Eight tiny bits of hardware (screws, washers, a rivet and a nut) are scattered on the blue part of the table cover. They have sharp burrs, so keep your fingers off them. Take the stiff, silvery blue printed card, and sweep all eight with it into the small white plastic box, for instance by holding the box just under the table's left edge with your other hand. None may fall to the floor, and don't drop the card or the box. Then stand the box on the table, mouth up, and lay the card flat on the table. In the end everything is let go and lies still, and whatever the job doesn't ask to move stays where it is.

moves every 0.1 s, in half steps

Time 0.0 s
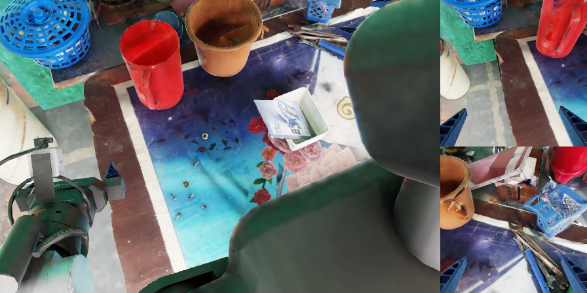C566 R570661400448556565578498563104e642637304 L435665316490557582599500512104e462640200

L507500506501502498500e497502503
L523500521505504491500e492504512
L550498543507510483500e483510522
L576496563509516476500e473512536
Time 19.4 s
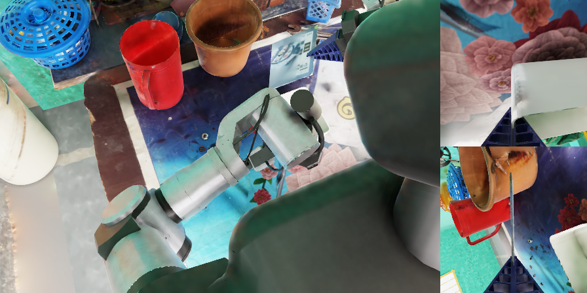C566 R543664375422559522554581476002e646589329 L548698342534589530461485591002e470646282

L503462505e485476523
L501476504
L503490503
L501496502
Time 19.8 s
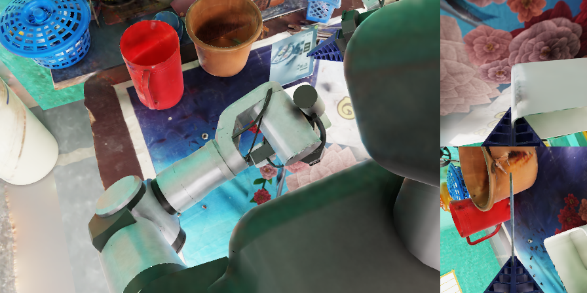C566 R543664375422559522554581476002e646589329 L548694342534589530461484591002e468644284

L501496502
L501496502
L501496502
L501496502
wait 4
L488498497
L477498492
L456500479
L442500471
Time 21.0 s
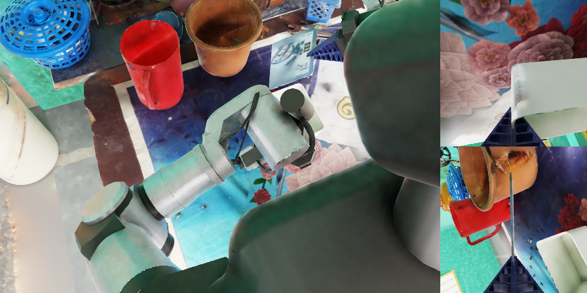C566 R543664375422559522554581476002e646589329 L542693340534589531461484591002e462643281

L456500479
L458498480500502500498
L448498473
L432502470
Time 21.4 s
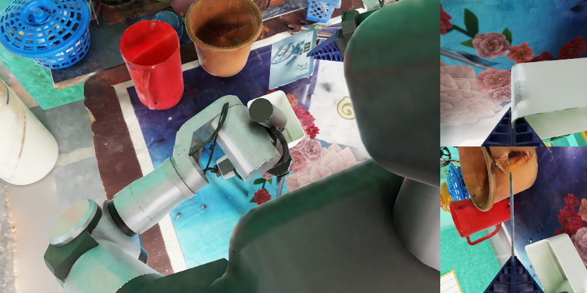C566 R543664375422559522554581476002e646589329 L531693335534589530462483591002e453642275

L462500479
L460500480
L447498474501502498498
L430502470
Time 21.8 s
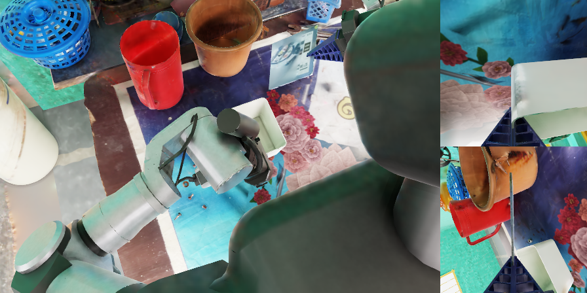C566 R543664375422559522554581476002e646589329 L520693330535589530463483591002e444639266

L462500481
R501502498502498501499 L462500479
R499502498502496499499 L450498471500502500498
R497504497 L431502466
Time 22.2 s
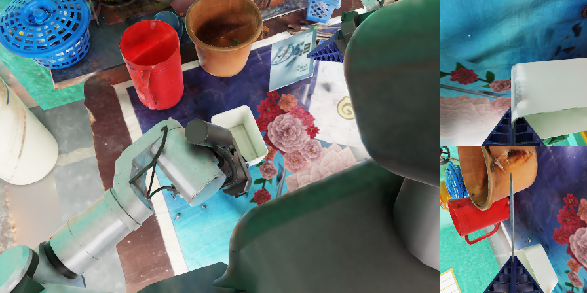C566 R543664375422559521555580477002e646589329 L510693325535589530464483592002e437634258

R496502499 L460500478
R493506494502494499499 L461502476
R490508491503490497499 L451500467
R489508488504488495499 L432504462
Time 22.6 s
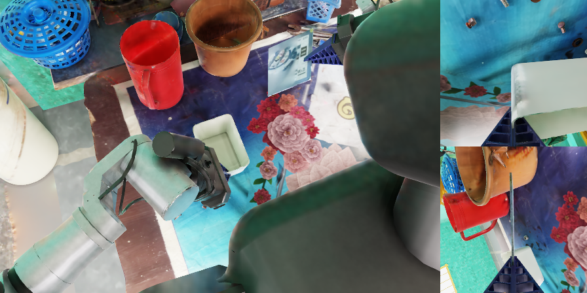C566 R542666373422560518557580481002e645590330 L500693320535589530464483592002e431628248

R493504494503492497499 L461502476
R490506491505490497499 L461502476498500499499
R485512485505486495499 L451500467
R482514482505484495499 L432504462
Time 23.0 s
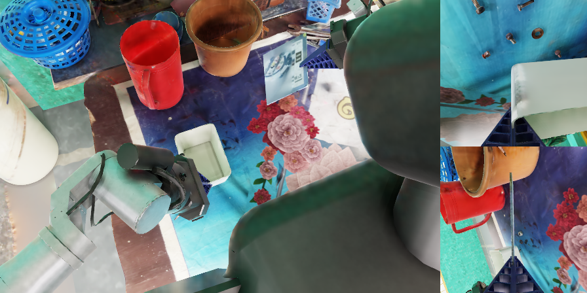C566 R540667371423562514561578487002e644592332 L492692315535589530465483592002e427621241

R490508491503490497499 L459504476
R490508491503490497499 L459502476
R487512486505486495499 L449502469
R483514481505482495499 L430506459
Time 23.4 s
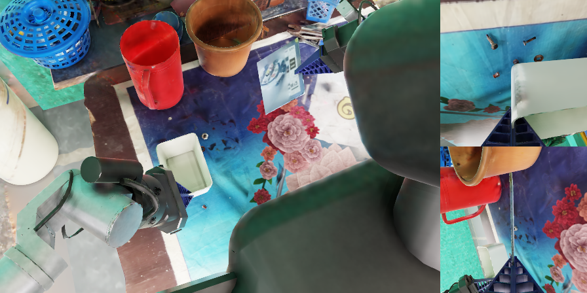C566 R537670369424564509564577495002e641593334 L483692309536589530465483592002e424611233

R488508490503488497499 L457504475
R488506492505490497499 L457504475
R487512488505486497499 L449502469
R483514481505482497499 L429506459498500501499
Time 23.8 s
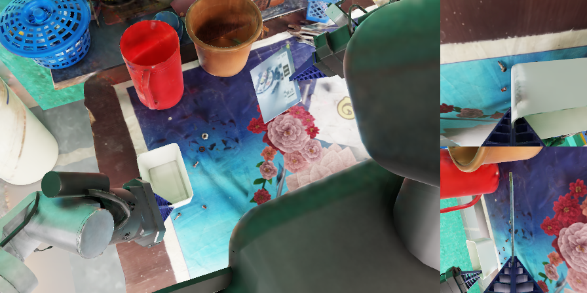C566 R534672365425566502566575505002e639596337 L472692302536588529465483592002e424600227

R490508491505490497499 L455504475
R490506491505490497499 L455504477
R485512485505484497499 L446502470
R482514482505480497499 L427508463
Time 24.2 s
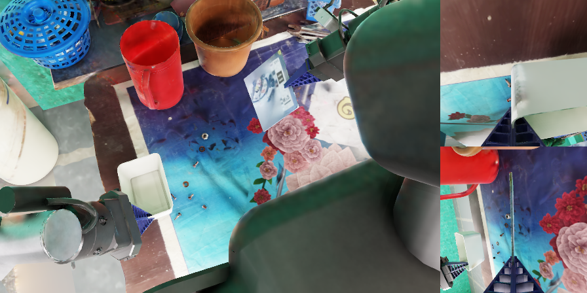C566 R532675363427568497567573514002e636598339 L462692297537588529466483593002e424591224

R490508491502490499499 L455506477
R490506491502490499499 L455506477
R487512486505484497499 L444504471
R482514482505482497499 L426506462
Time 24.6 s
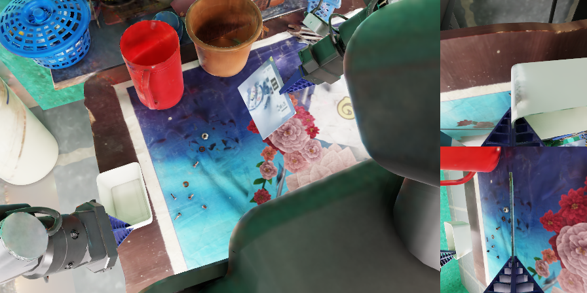C566 R529677360429569492567571522002e633601341 L451693292536588530466483592002e425587223

R490508491502490499499 L453504474
R490508493504490499499 L453506476
R486512490504486499499 L444504470
R480514484502484499499 L427506463e502488501
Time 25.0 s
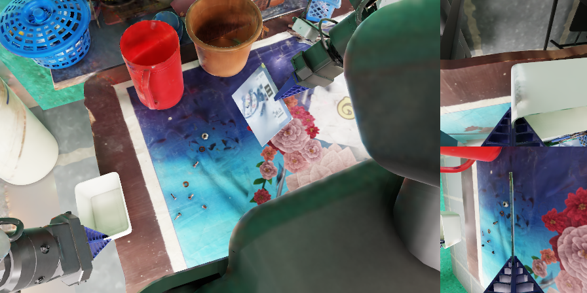C566 R527679358430571487565570529002e629603343 L441693287536588530466483592002e425585222

R490510493502490499499 L455504475
R487512494504492501499 L455512477
R484518491504490499499 L448518473
R480518488502488499499 L443518473
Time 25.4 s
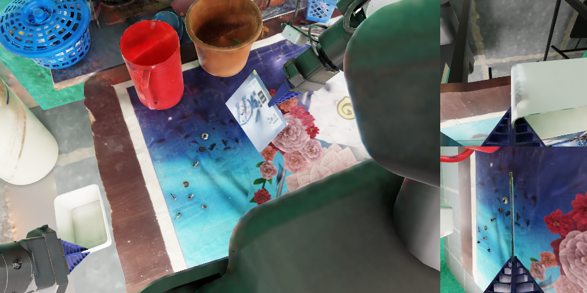C566 R523682356432571484564569535002e625606345 L431696282536589529466484593002e425587221

R479518492502490501499 L457534482
R477524493502490501499 L465554486
R483520493502492501499 L479546488
R485516496502494501499 L488548492
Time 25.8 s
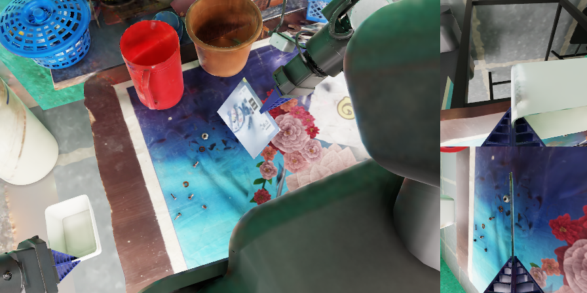C566 R520686354433572481562568539002e621610346 L425704279535589529465484592002e426598220

R483518495502492499499 L493564496
R481520493502490501499 L500572494
R483518495502492501499 L499568498
R485518496500494500499 L501566498
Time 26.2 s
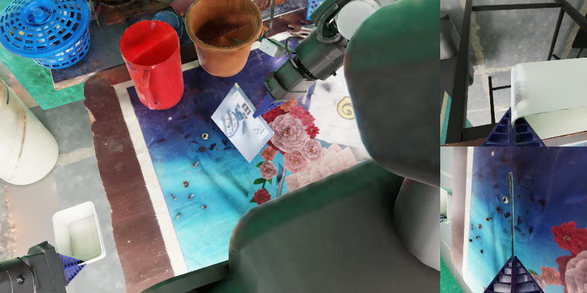C566 R516690353434572478559568544002e616613347 L424718279535589529465483592002e427611222

R487514494 L505556497
R490508497502496501499 L514542502
R494506498 L522532504
R494504498 L524524505
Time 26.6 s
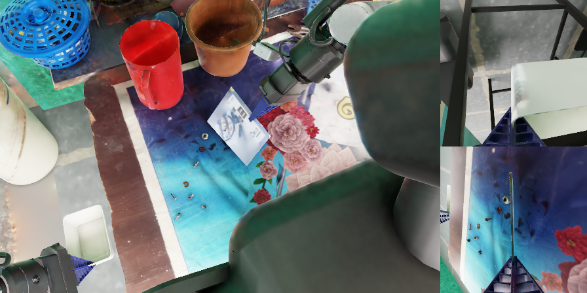C566 R514692353435572477559567545002e614614348 L427726280535589529465484592002e429617223

L524514503
L524506505
L522502502
L516502496
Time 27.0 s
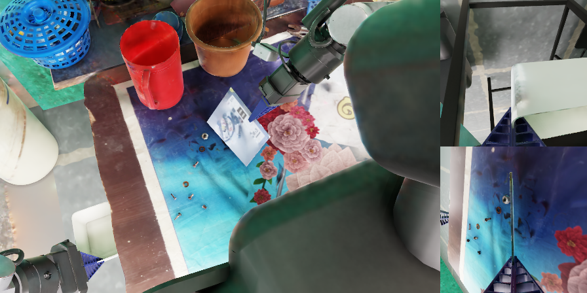C566 R514692352435572477558567545002e614615348 L431727282536589530465483592002e429618223

L512502495
L510502494
L509502496
L509502496
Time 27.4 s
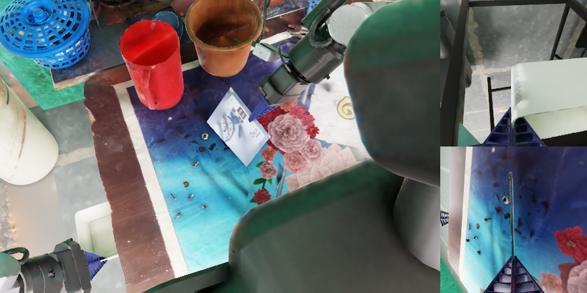C566 R514692352435572477558567546002e614615348 L433727283536589530465483592002e429618223

L512502495
L508502494
L504502493
L502502494
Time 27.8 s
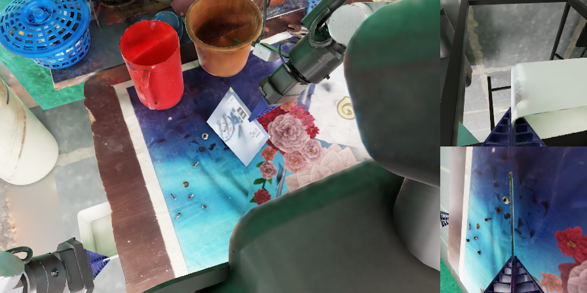C566 R514692352435572477558567546002e614615348 L434727283536589530465483592002e429617223

L502502494
L502502492
L502502494
hold
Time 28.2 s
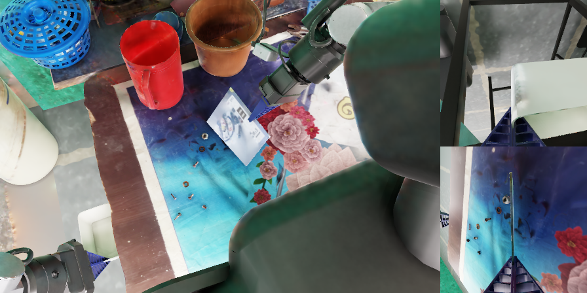C566 R514692352435572477558567546002e614615348 L434727282536589529465484592002e429617223

hold
hold
R500504500
R500508500
R500512500
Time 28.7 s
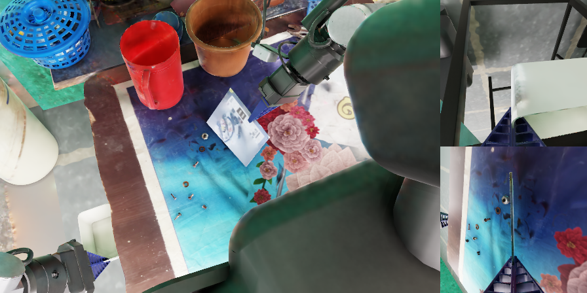C566 R514693352435572477558567546002e613615347 L434727282536589529465484592002e429617223

R500512500
R502510501
R502510501
R502510501
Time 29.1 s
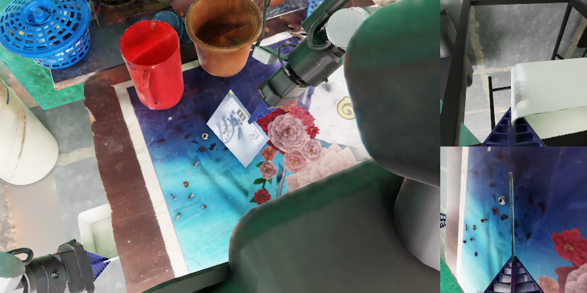C566 R514695353435572477558567546002e613616347 L434727282536589529465484592002e429617223

R500510500
R502510501
R500500500
R500500500
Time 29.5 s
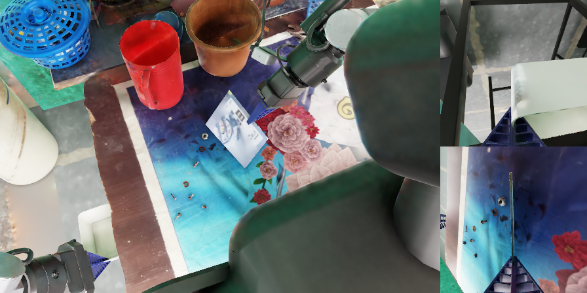C566 R513695353434572477558568545001e612617347 L434727282536589529465484592002e429617223

hold
hold
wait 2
R497504495500498500508
R494508492501498498500
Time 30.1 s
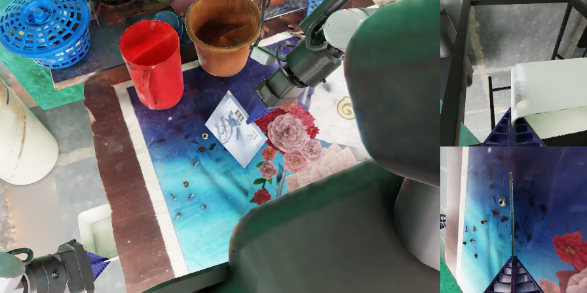C566 R513696352435572477558567546002e612617347 L434727282536589529465484592002e429617223

R482508482
R474506476
R467504470500492500508
R466502474500488500500
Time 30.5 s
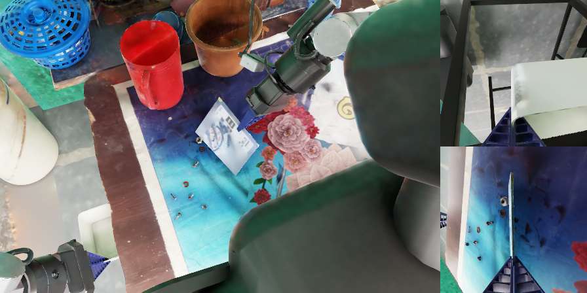C566 R507696348436572475557567548003e607618348 L434727282536589529465484592002e429617223

R469502483500478500500
R473502492500472500500
R472500496500472500500
R470500496500472500500
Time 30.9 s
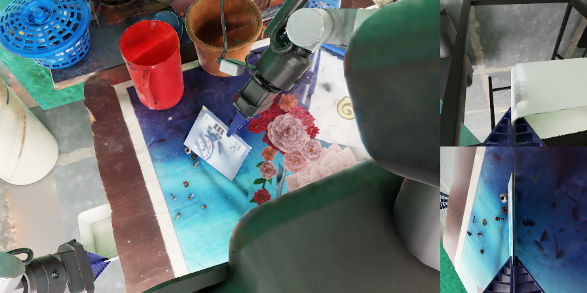C566 R501697345442572462546567558003e595621348 L434727282536589529465484592002e429617223

R471500494501472498500
R471500492501472498500
R473500486500478500500
R475500478500484500500
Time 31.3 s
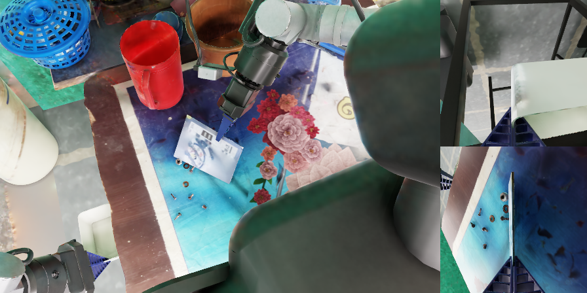C566 R495696342450572452535567566003e581621347 L434727282536589529465484592002e429617223

R478500469500492500500
R479502459
R485502456500506500500
R492504456500514500500
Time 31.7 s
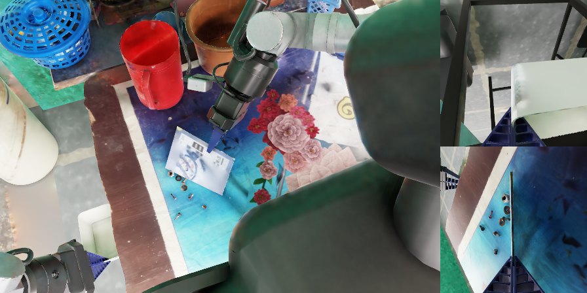C566 R491696335449573453536567565002e581622347 L434727282536589529465484592002e429617223

R497504460500522500500
R500504456500526500500
R499502458500526500500
R500502456499526502500
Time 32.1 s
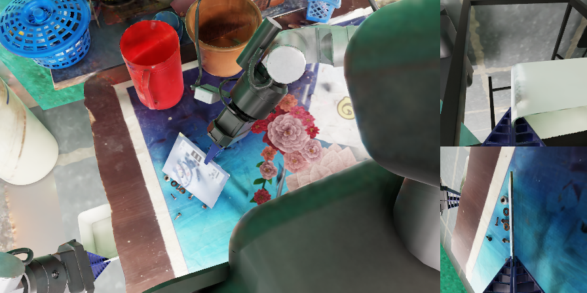C566 R489696328441573465549567557003e589621348 L434727282536589529465484592002e429617223

R497502458499526502500
R497504460498524499500
R494502463498522499500
R493500467500522500500
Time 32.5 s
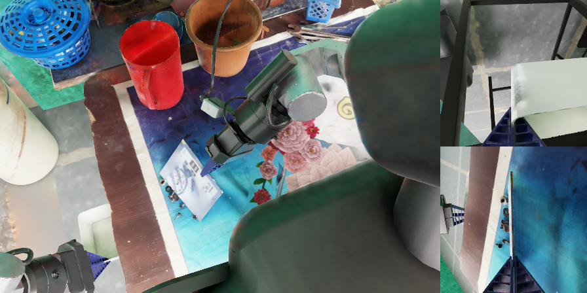C566 R487697322435573477559567545003e593621349 L434727282536589529465484592002e429617223

R492500469500522500500
R491500466500522500500
R489502466498522499500
R488502468498522499500
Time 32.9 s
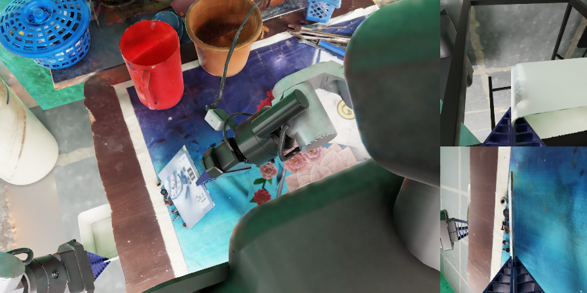C566 R485697317432573490566567535003e593627345 L434727282536589529465484592002e429617223

R485502471498524499500
R483500470498524501500
R475500472498518501500
R465502476498510499500
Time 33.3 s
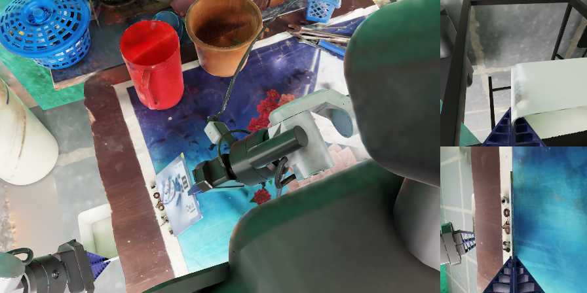C566 R480696312431572499570567525003e590637338 L434727282536589529465484592002e429617223

R458502480
R460504487
R463502492
R480502498
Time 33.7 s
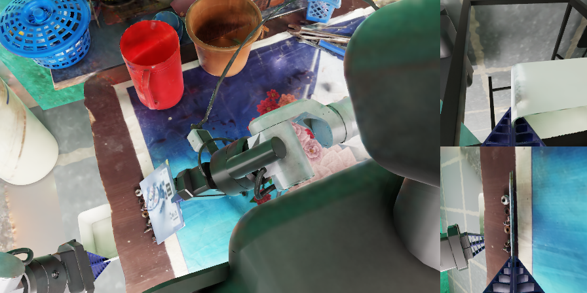C566 R472696308431572499570567524003e582639335 L434727282536589529465484592002e429617223

R484502498
R484504498
R483502495
R486502498
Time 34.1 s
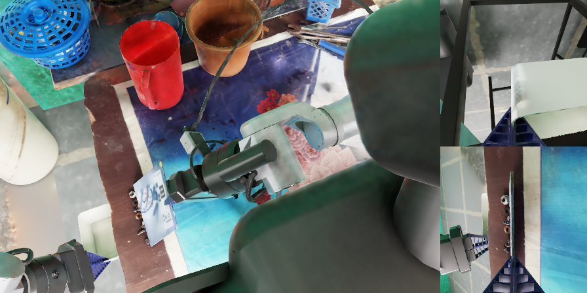C566 R468697307431572499570567524002e578640334 L434727282536589529465484592002e429617223

R488502499
R488502499
R488502499
R490502499
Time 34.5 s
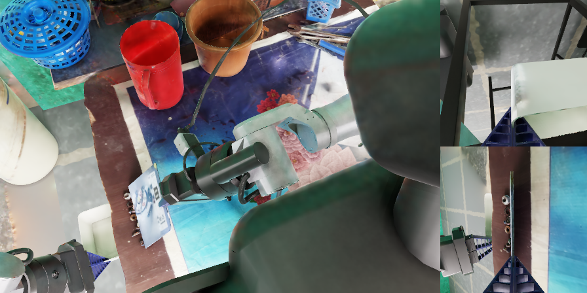C566 R466696306431572499570567524002e576640333 L434727282536589529465484592002e429617223

R496504501
hold
Re498492508
Re498492508
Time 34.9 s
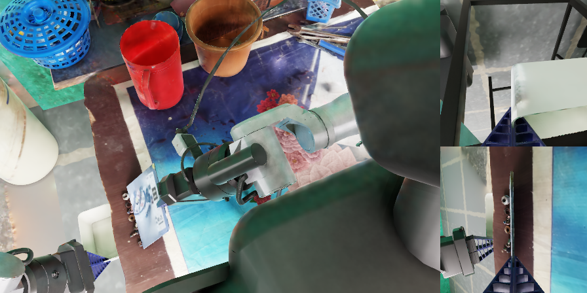C566 R465697306431572499570567524002e575639333 L434727282536589529465484592002e429617223

R503502503
hold
hold
hold
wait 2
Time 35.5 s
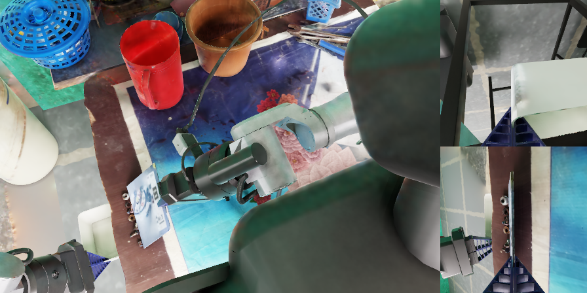C566 R465697307431572500570567524003e575639334 L434727282536589529465484592002e429617223

hold
R493500496 L495500511
R485500494 L492500521
R477500492 L495498519
R474500490 L498498508
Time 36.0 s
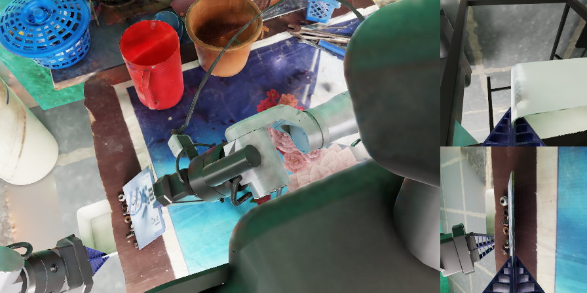C566 R462697306431573500570567524003e572639333 L433727285536589529465484592002e429618224

R474500490
R474500490
R477500493500498500500
R481498495500494500500e477478508
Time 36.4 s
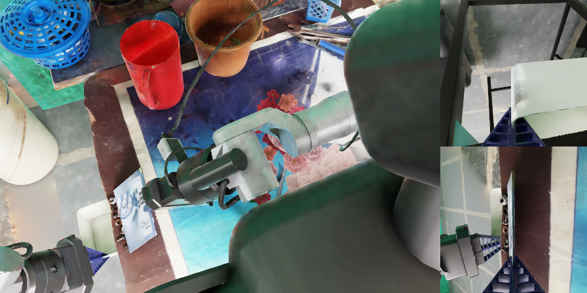C566 R458697304431573499570567525003e567638332 L433727284536589529465484592002e429618224

R483498501500488500500e480468519
R486500504500484500500
R491500508500490500500
R494500507502492501500
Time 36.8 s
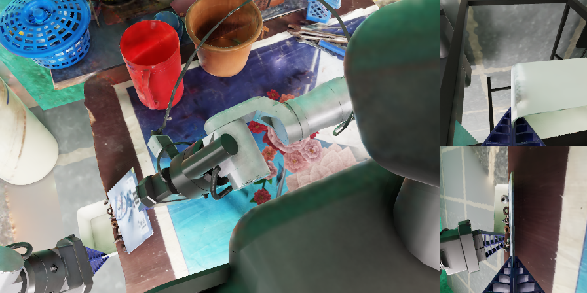C566 R456697304432573492568567530003e564632335 L433727285536589529465484592002e429618224

R493500504502488501500
R490500506500488500500e484472512
R490500506500488500500e484472512
R492500506502488501500
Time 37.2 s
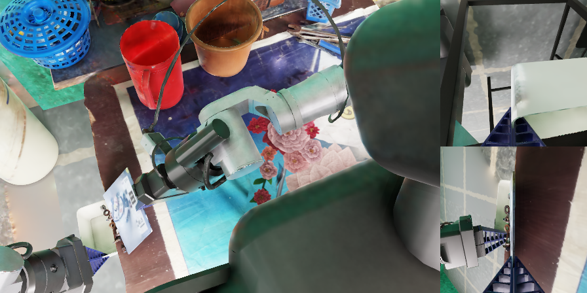C566 R454697305432572486565567536003e562628337 L433727285536589529465484592002e429618225

R495502505502494501500
R497502503
hold
hold
